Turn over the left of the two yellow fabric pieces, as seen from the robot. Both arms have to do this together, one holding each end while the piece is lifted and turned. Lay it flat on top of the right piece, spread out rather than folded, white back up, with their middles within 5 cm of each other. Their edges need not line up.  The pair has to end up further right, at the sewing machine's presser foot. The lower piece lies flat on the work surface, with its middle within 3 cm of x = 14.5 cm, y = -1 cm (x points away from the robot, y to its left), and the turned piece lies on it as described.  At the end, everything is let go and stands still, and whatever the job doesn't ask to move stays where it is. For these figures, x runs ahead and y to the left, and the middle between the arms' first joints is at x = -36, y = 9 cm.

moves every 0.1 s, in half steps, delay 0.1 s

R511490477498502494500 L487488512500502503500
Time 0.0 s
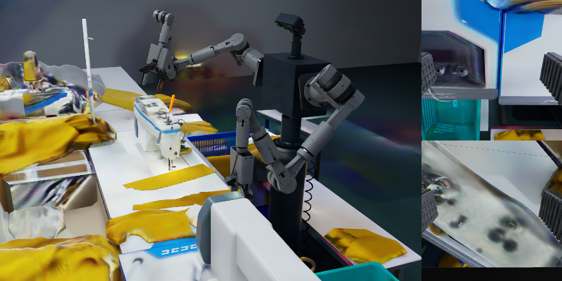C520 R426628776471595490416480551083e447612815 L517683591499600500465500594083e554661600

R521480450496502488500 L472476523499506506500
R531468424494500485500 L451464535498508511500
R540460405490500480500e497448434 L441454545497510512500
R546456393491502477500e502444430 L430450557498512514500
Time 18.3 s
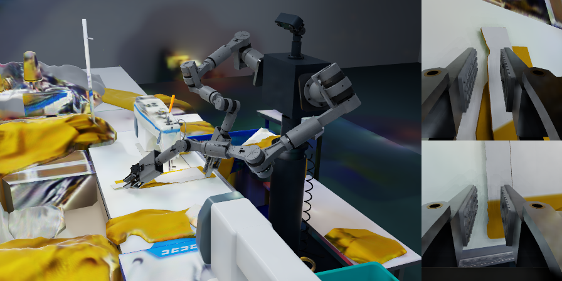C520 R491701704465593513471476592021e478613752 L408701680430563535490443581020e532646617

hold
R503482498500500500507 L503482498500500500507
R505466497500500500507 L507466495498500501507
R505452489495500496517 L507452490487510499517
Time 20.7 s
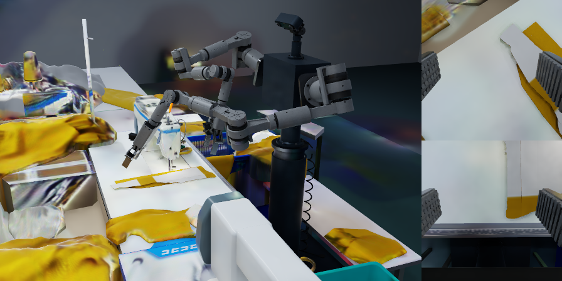C520 R493674697475596492467499594078e467601759 L414674669449585515527500596078e515615614

hold
hold
hold
hold
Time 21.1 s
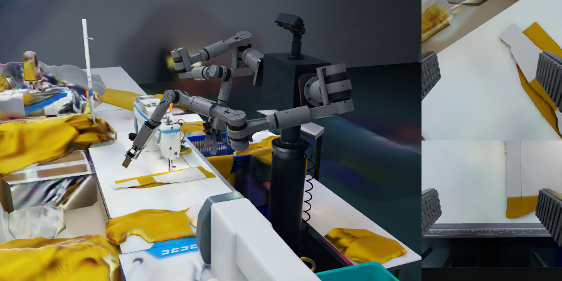C520 R493674697475596492467499594078e467601759 L414674669449585515527500596078e515615614

done
